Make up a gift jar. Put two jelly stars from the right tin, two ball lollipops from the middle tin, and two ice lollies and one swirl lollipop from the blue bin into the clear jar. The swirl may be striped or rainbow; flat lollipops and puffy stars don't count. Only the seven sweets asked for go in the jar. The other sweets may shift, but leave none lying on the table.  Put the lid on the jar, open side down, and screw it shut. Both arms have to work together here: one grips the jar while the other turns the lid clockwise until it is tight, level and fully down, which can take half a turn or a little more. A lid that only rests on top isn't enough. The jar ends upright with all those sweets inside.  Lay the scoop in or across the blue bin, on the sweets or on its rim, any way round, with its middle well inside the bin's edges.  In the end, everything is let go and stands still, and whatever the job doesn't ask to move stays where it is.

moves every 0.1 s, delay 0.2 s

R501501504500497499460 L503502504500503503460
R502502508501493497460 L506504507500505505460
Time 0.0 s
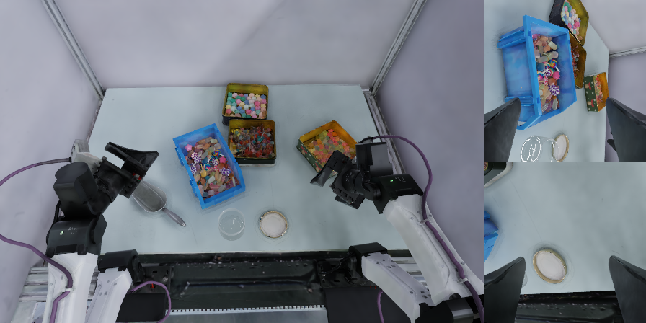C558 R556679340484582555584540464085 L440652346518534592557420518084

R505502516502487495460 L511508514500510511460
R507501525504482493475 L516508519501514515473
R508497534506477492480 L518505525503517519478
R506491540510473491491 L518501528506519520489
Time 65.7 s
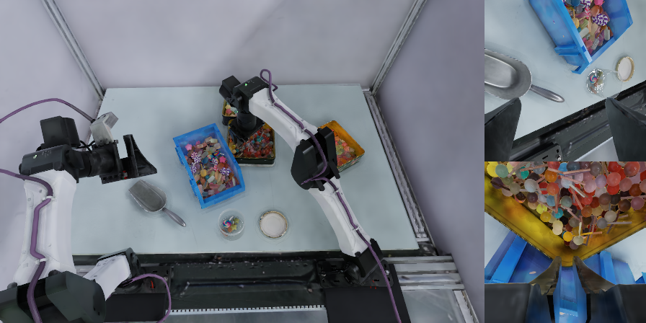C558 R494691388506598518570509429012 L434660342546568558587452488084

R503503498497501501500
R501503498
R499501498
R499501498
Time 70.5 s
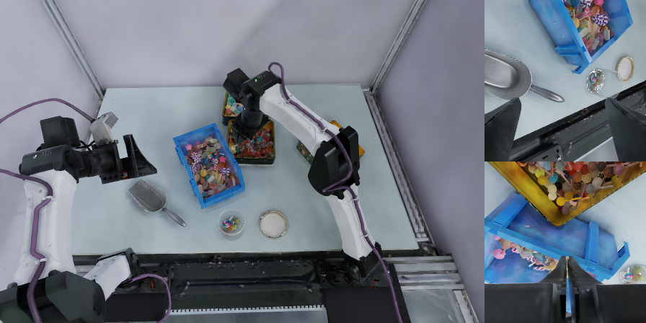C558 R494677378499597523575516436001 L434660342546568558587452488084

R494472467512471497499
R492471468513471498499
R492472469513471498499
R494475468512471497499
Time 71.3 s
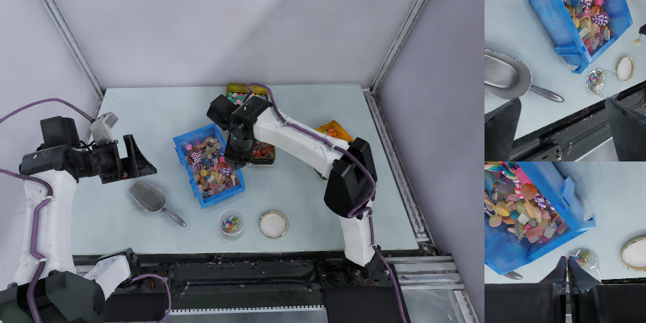C558 R491676354496596528598508485001 L434660342546568558587452488084

R494478469511472498499
R495479469511472498499
R495481470511472498499
R496485472511472497499
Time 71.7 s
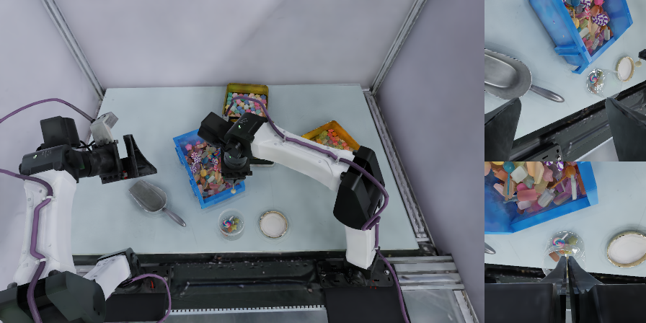C558 R489676342493595530599503512001 L434660342546568558587452488084

R496488474510473498499
R496494478509480500499
R496498482508487502499
R496498486507492504499
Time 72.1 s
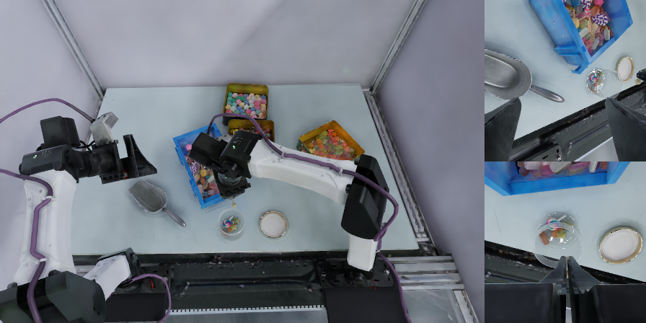C558 R489677331491595531593496538001 L434660342546568558587452488084

R495494491507495505499
R494492494507497506499
R494490497507498507499
R495490498507499507499
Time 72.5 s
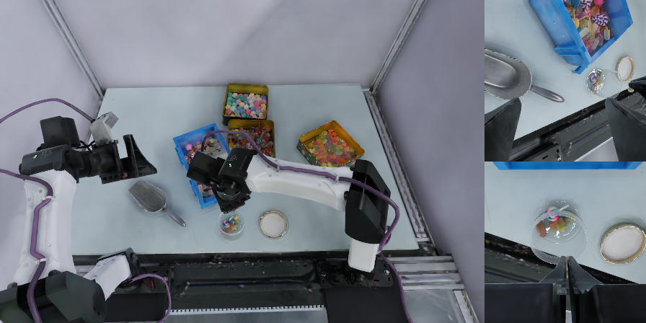C558 R489683325492595531589493546001 L434660342546568558587452488084

R496489499506500507499
R495489499506500507499
R495489499506500507499
R495489498505500507499
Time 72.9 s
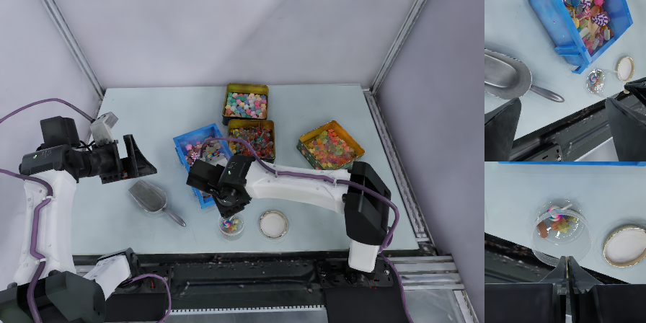C558 R489685323491594532588492547001 L434660342546568558587452488084

R496486499505500507499
R496483501505501507499
R496482502505501507499
R496482502505500507499
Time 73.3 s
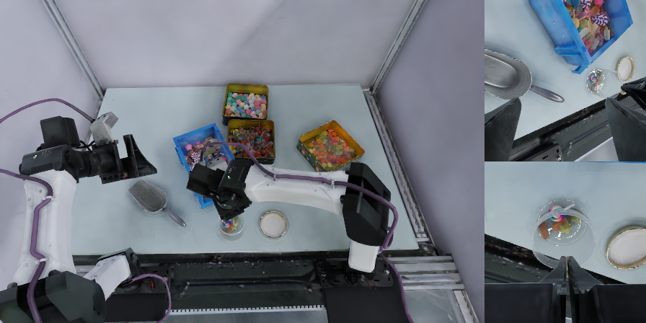C558 R488688322491594532588492547001 L434660342546568558587452488084

R497482501505500506499
R497482501505500506499
R497482501505500505499
R498488502503500504499
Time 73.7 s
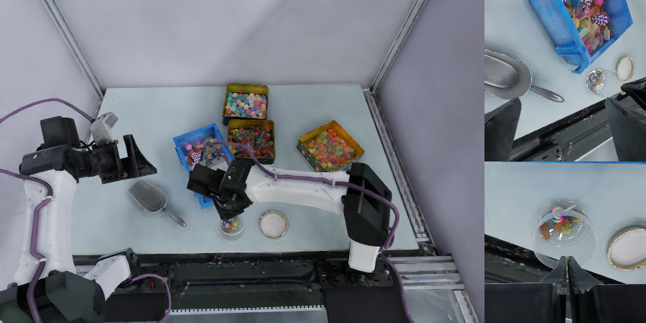C558 R488687322489594533588493546001 L434660342546568558587452488084

R499496502
R500502501
R501504501
R501504500
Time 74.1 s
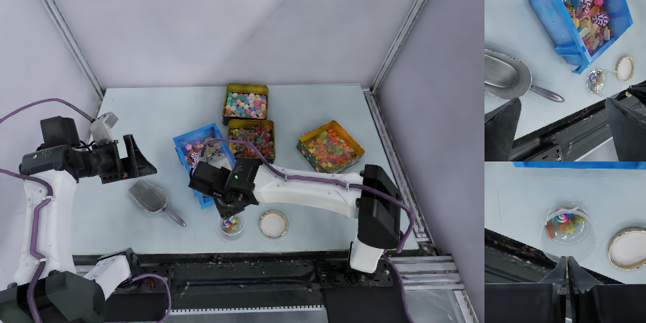C558 R487682322484592537588496546001 L434660342546568558587452488084

R501504500
R501503500
R501503500
R500503501
R500503501
R500503500
R500502500
R500502499
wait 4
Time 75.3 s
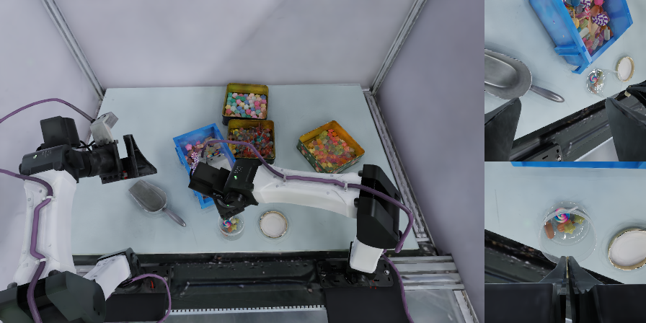C558 R487683322485592537588496546001 L434660342546568558587452488084

R500508501
R500517502
R500526501
R499530501
R497529502
R495527503
R494524503501500503499
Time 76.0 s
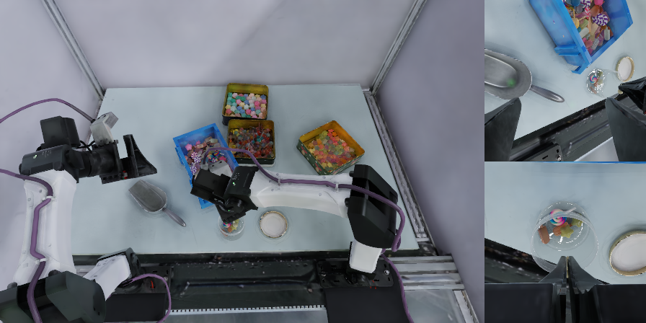C558 R489691322487593536588494547001 L434660342546568558587452488084

R494522503501500503499
R494513504501500503499
R495506503501500503499
R495500503501500503499
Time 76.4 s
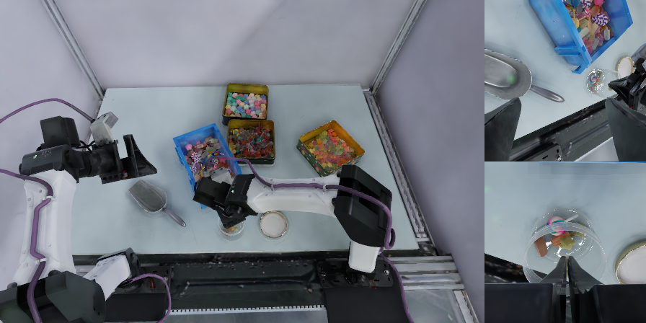C558 R489699322488593536588494547001 L434660342546568558587452488084

R497499502
R498499502
hold
R500499501500500501514
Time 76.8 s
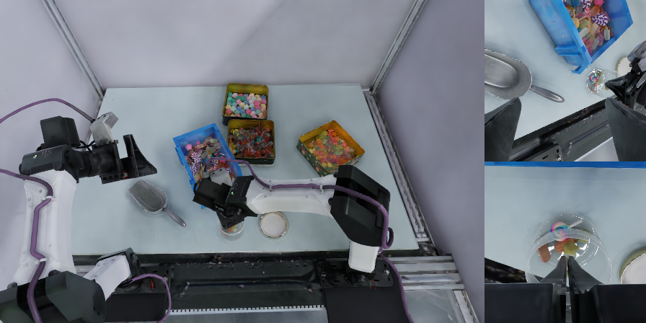C558 R488700322486592536588495547001 L434660342546568558587452488084

R500499501500500500511
R501499501500500500510
R500498501
R500498501
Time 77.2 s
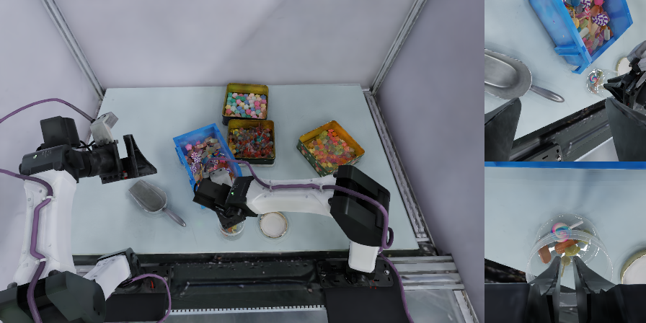C558 R487700322485592537588496546012 L434660342546568558587452488084

R500498501
R500488499
R501477498
R501462497499501503500
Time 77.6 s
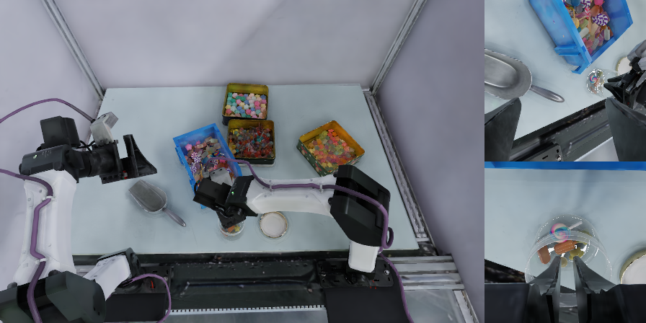C558 R488700322486592537588495546012 L434660342546568558587452488084

R498447497499502506500
R497431504498505512506
R498424511496508516506
R503437522494509517500
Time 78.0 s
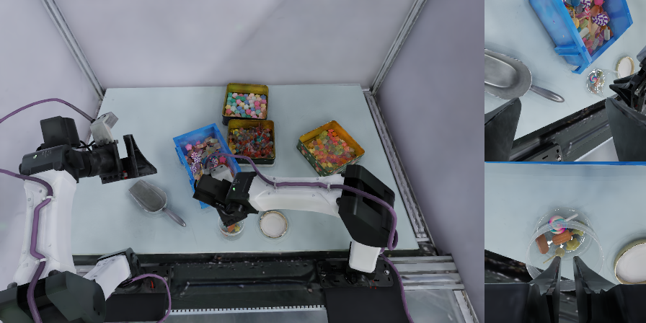C558 R488693322485592536589496546013 L434660342546568558587452488084

R506452529493509515500
R506466529492506513500
R503477531493504512500
R499481534494502514500
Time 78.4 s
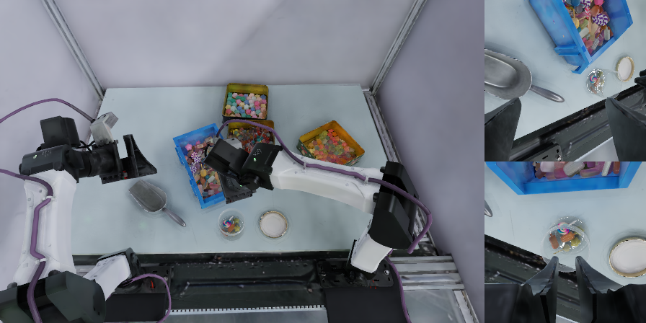C558 R489676332475590536593512536017 L434660342546568558587452488084

R497485536495502514500
R494488540496502516500
R491490543496502516500
R489492544497501516500
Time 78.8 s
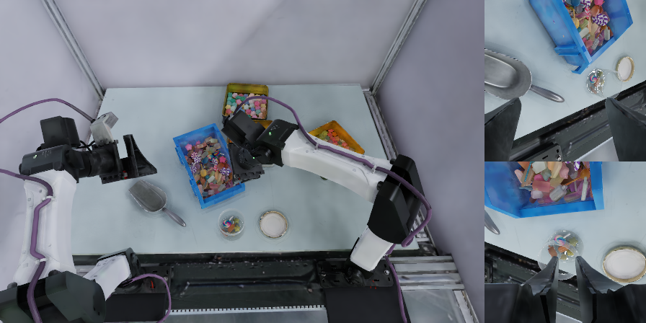C558 R493672344470590532594522527017 L434660342546568558587452488084

R489492545497501517500
R489490546498501517500
R489489545498501518500
R489491546499502518500
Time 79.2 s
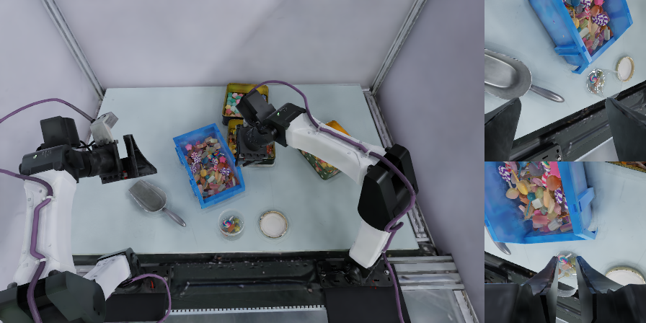C558 R494673358463588530592533519017 L434660342546568558587452488084

R489495546498502519500
R489497540499502517500
R488503534497501514500
R487508529496500510500
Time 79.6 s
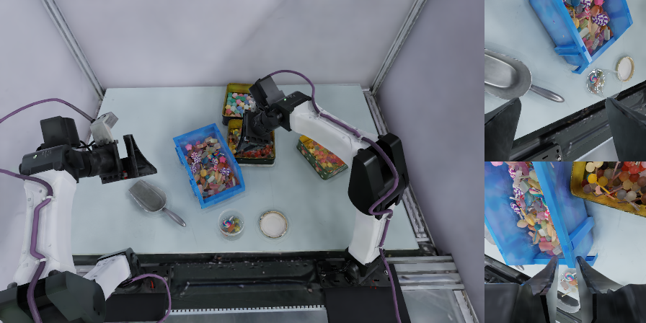C558 R496674372454584529589544512017 L434660342546568558587452488084

R485514523495499507500
R487519518494499504500
R490514510495499503500
R491511507496499503500
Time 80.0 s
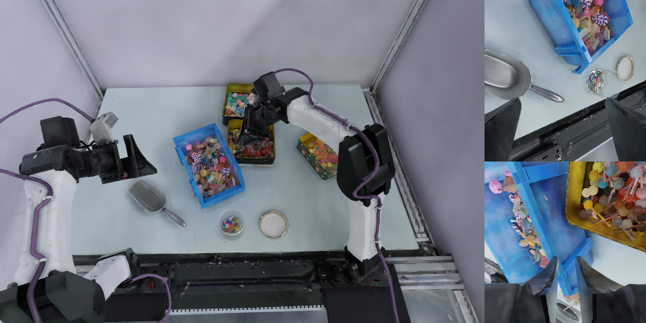C558 R495680380451583526587549507017 L434660342546568558587452488084

R492508504496499503500
R492508504496499503500
R492509504496499503500
R492505503497499503500
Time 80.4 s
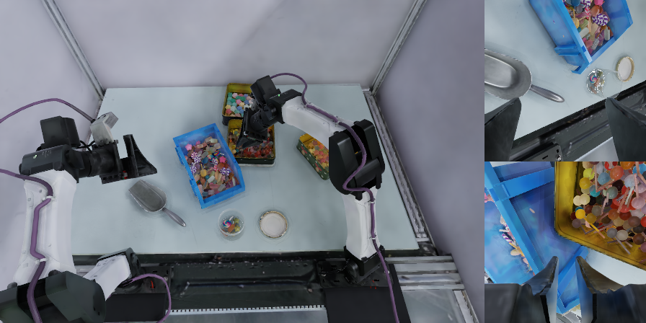C558 R494686382452585522588548505017 L434660342546568558587452488084

R493502503498499503500
R492500503498500503500
R492501504498500503500
R493503503497500503500
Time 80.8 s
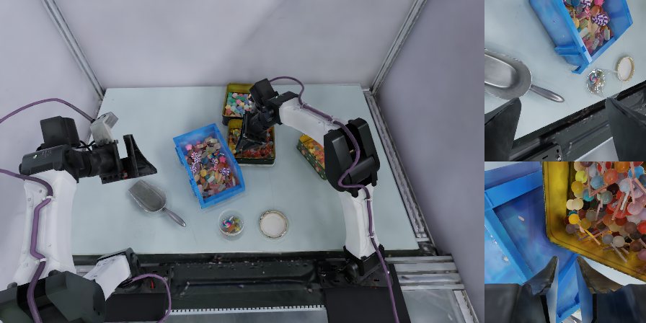C558 R494690383453586520588547504017 L434660342546568558587452488084

R493505503497500502500
R493503503497500502500
R493499503498499503500
R493497502499499503500
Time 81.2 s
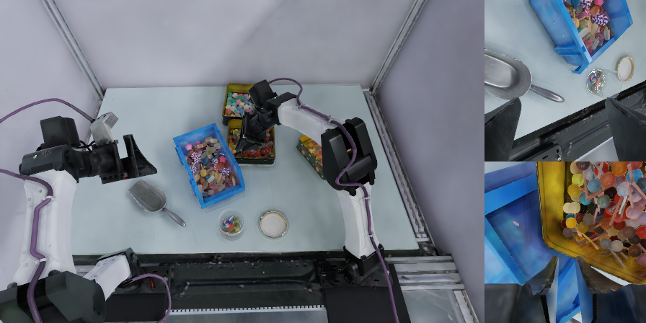C558 R494693383454587519589546503017 L434660342546568558587452488084

R494495501499500503500
R494495500499500503500
R494495500499500503500
R494495500499500503500
R494495500499500503500
R495496501
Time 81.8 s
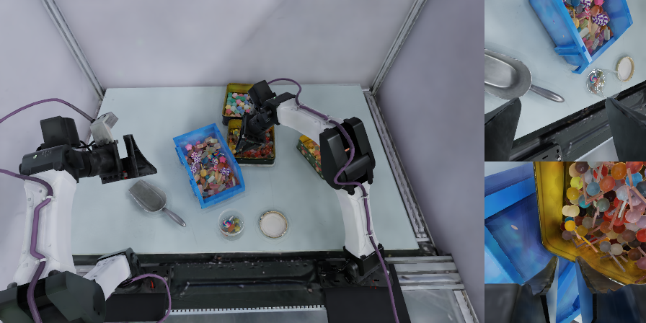C558 R494693384454587518589546503017 L434660342546568558587452488084

R496498500
R498500499
R499502499
R500502499
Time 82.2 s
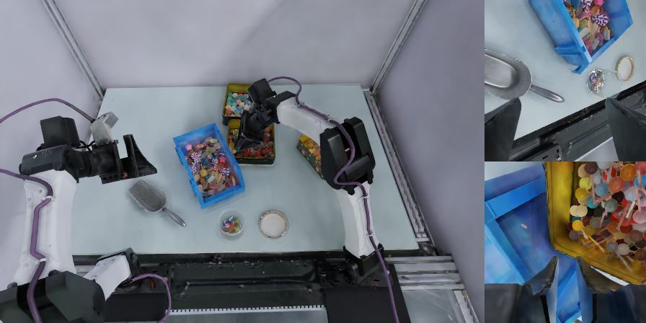C558 R493692384452586518587549503017 L434660342546568558587452488084

R500502499
hold
hold
hold
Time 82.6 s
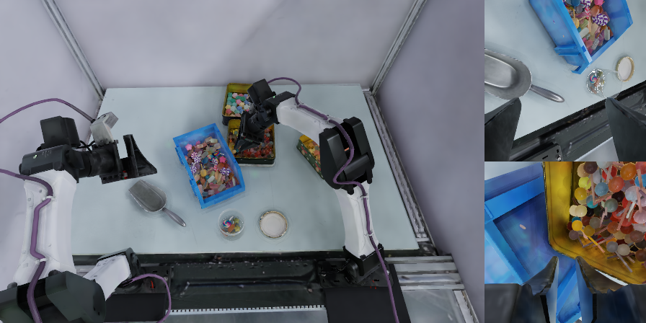C558 R493692384452586518587549502017 L434660342546568558587452488084

R501503498499497496500
R501506496497495492500
R502509495496493489500
R505512492496492487500
R506519488495493488500
R506522487495494490500
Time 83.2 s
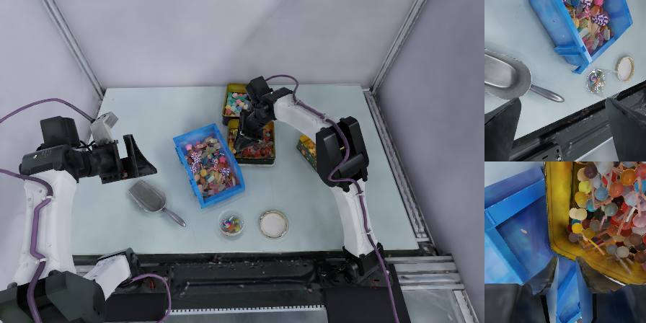C558 R492693385455588515589546503017 L434660342546568558587452488084

R506518490497496492500
R506517493498497494500
R504514496499498495500
R503513497499498495500
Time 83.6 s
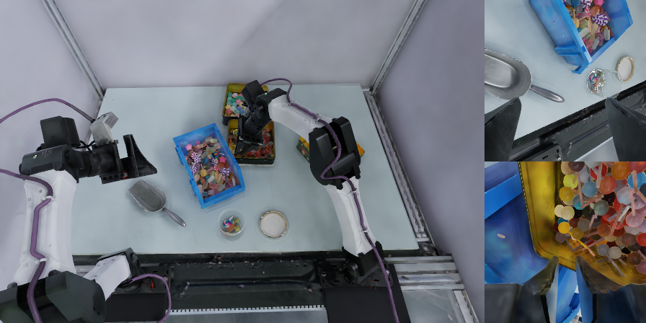C558 R493698383460591508592540504017 L434660342546568558587452488084

R503514497499498495500
R503513497499498496500
R502511497500498496500
R502509497500498496500
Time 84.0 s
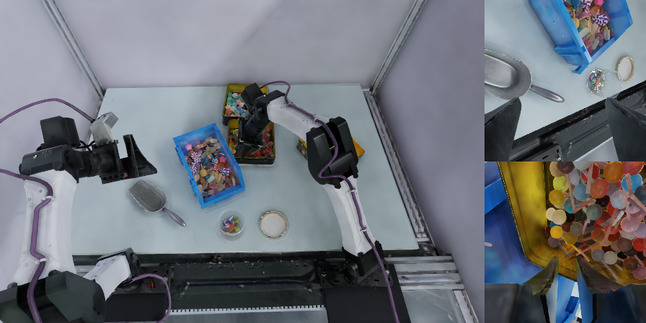C558 R494701382462592506593537503017 L434660342546568558587452488084

R502510497500498496500
R502511497500497496500
R502508497500497497500
R501505498501498497500
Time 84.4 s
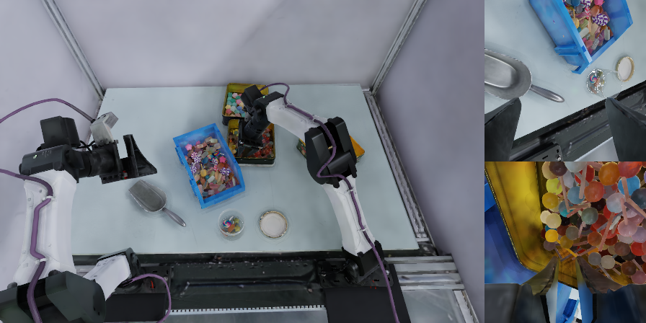C558 R494703382463593504593537502017 L434660342546568558587452488084

R501504498501498497500
R501504498501498497500
R501504498501498497500
R501504497501498498500
R501503497
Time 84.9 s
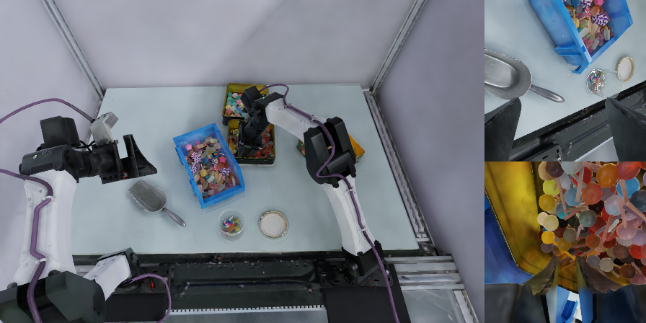C558 R494704381464593504593536503017 L434660342546568558587452488084

R501503497
R501503498
R501503498
R501503498
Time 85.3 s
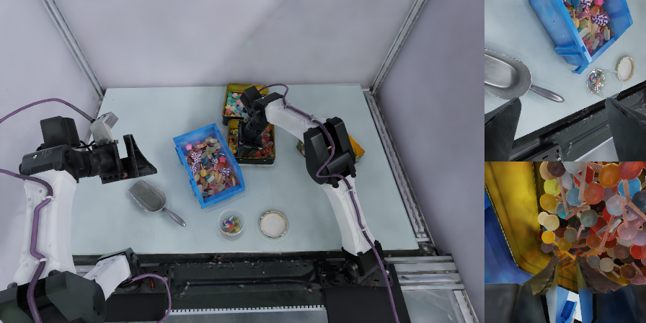C558 R494704381464593504593536504017 L434660342546568558587452488084

R501503498
R501503498
R501503498
R500498499
R500492500502500500500
R498490501502500502482
R497487502503501505482
R493487504502502511489
R489486506502504517500
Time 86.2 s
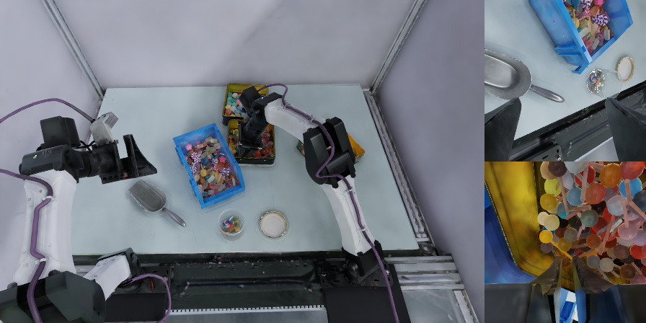C558 R494704381465594505594535505006 L434660342546568558587452488084

R484481509503505523500
R482476511503506526500
R485476511502505522500
R486476511502505521500
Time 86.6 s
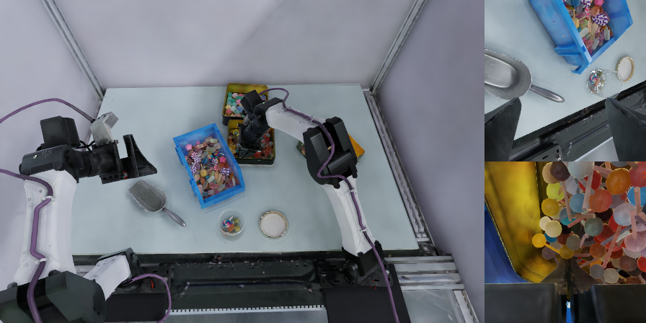C558 R492706381458590505591542504000 L434660342546568558587452488084

R486476512503504519500
R489480510503504516500
R493483510502503512500
R496484509502503509500
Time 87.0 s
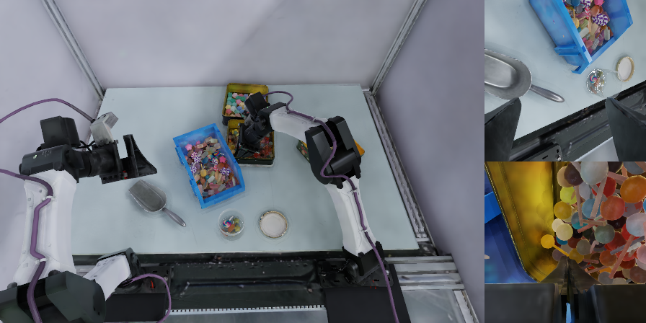C558 R489706381447585505585553501000 L434660342546568558587452488084

R498487508501503507500
R499490507501503506500
R500490506500503506500
R501491505500502506500
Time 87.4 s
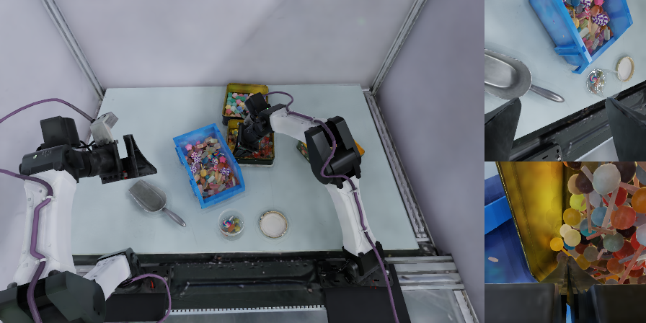C558 R488705382443582507582557502000 L434660342546568558587452488084

R501491504499502506500
R501491504499502506500
R501491504499502506500
R501491504499502505500
R502491504499502505500
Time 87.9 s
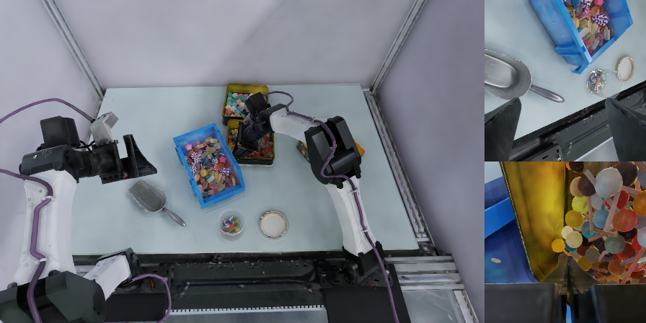C558 R487705383443581507582558502000 L434660342546568558587452488084

R502492504500502504500
R500493502
R499493501
R497491501
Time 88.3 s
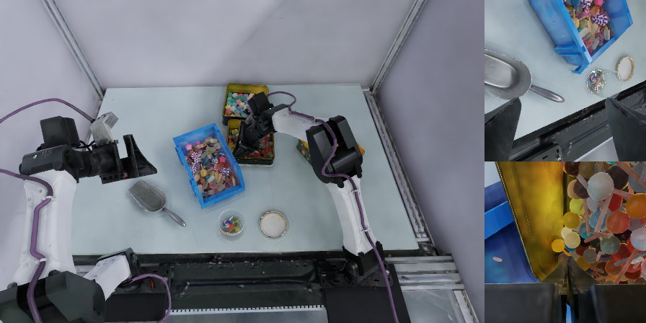C558 R488705383440580507580560499000 L434660342546568558587452488084

R498491501
R498492501
R498493501
R499496500
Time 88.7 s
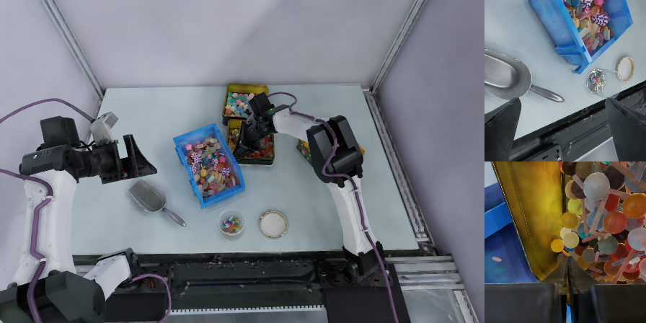C558 R488704384439579507579561498000 L434660342546568558587452488084

hold
hold
hold
hold
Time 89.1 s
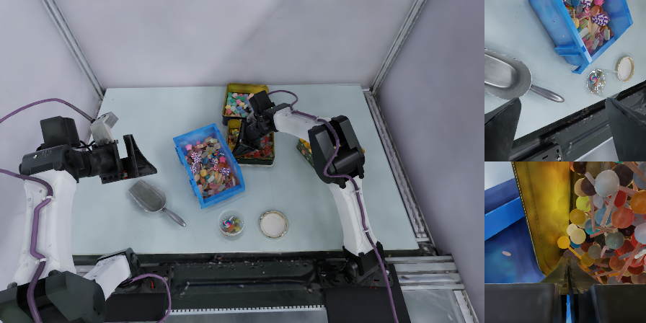C558 R488703384439578508579562499000 L434660342546568558587452488084

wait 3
R501498500502496500500
R502495500505493500500
R503492500509487501500
R502489499513482502500
R501488499515478503500
R501486501517476505500
R500485502517475505514
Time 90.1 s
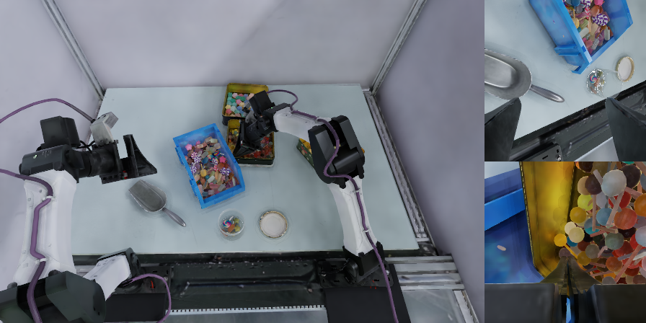C558 R489703383438578507578561511000 L434660342546568558587452488084

R501486502517475505510
R501489501517475505509
R502493500516475505500
R502496499516475505500
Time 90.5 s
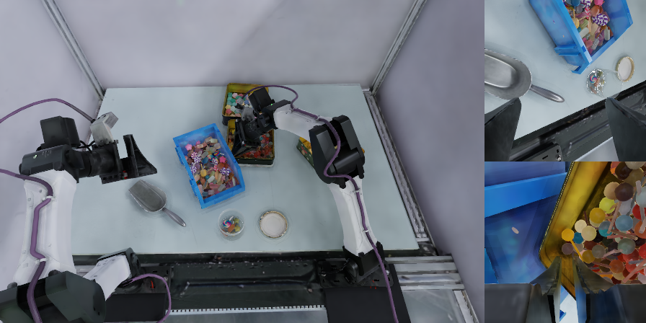C558 R489701383434575505572561534011 L434660342546568558587452488084

R501497500516475505500
R500499500516475504500
R500501499515475504500
R500505497514475504500
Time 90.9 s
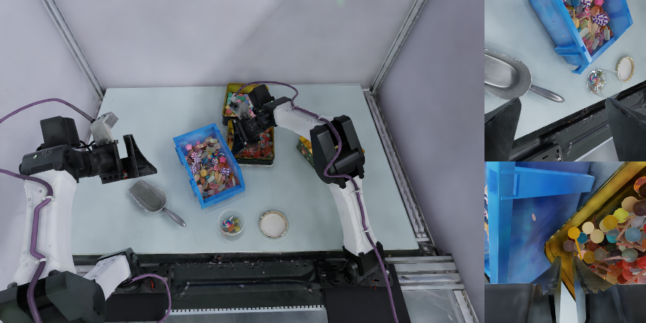C558 R489698382430571502557555561011 L434660342546568558587452488084

R499509495513475504500
R499513493512474503500
R498515492512474503500
R497518492511474503500
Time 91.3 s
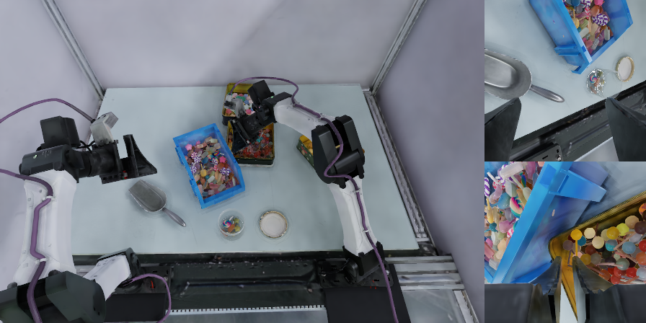C558 R489695383427568498540544580011 L434660342546568558587452488084

R497519490511474503500
R496520491507481502500
R495520490502486501500
R494518490499492501500
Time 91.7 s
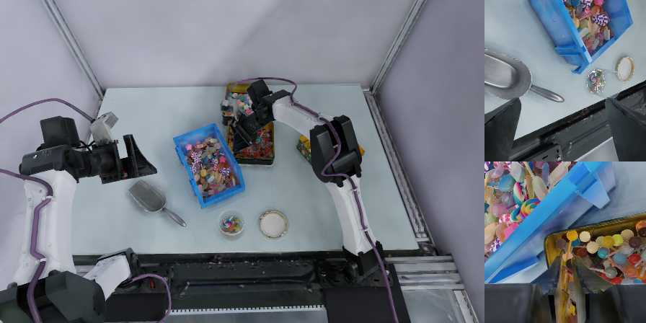C558 R490696383426567493521532593011 L434660342546568558587452488084

R494517490496494501500
R495516490495496501500
R495516491495496500500
R496516491495497500500
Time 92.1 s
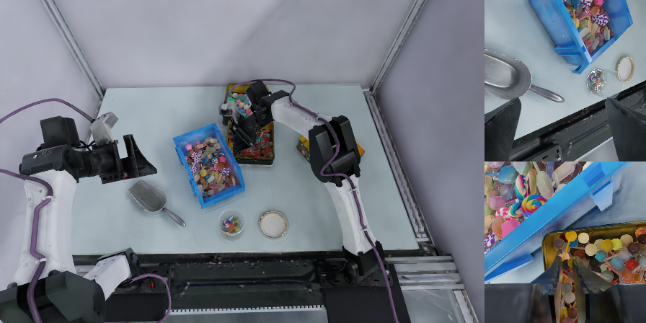C558 R490697383426567492514528595011 L434660342546568558587452488084

R496516491495497500500
R496514492495497500500
R497509494496498500500
R498502497
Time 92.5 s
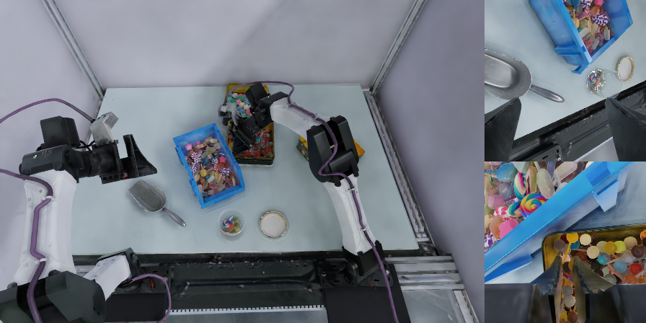C558 R489700382427567489513529595011 L434660342546568558587452488084

R499495500
R500494502
R500494502
R500496502
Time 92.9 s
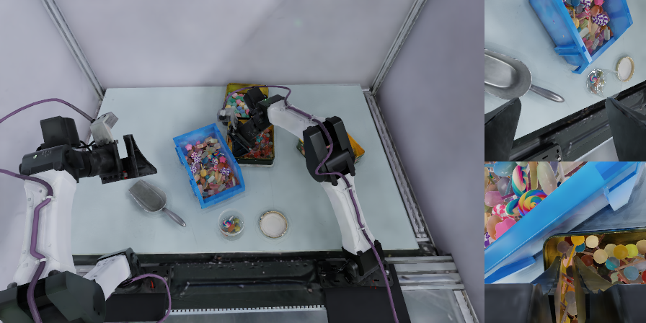C558 R489703380427567485511533594011 L434660342546568558587452488084

R500496502
R501496502
R501497501
R501497501
R501498501
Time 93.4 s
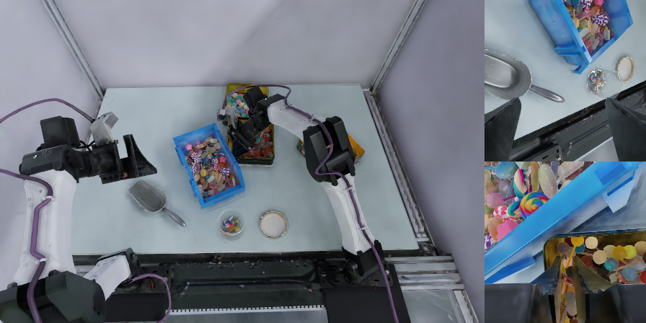C558 R489702381427567486511532594011 L434660342546568558587452488084

R501498501
R501498501
R501498501
R501498501
R501498501
R501498500
R500498500
R501503501
R501507501
R501507502
R499510501
R498513500
R498514500
R497516499499499499500
R496518497
R495519496
